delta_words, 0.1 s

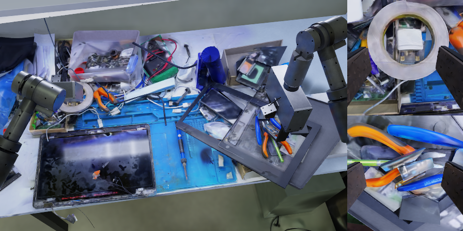R 284 797 430, 2 99 -14, -17 14 97, 73. L -329 829 547, -2 89 46, 100 0 4, 65. Camera 912, 0 86 50, 100 0 0

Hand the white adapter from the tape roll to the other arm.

R up 18 away 1 tipaway 0 close 26 L left 3 down 2 near 1 tipaway 0 open 1
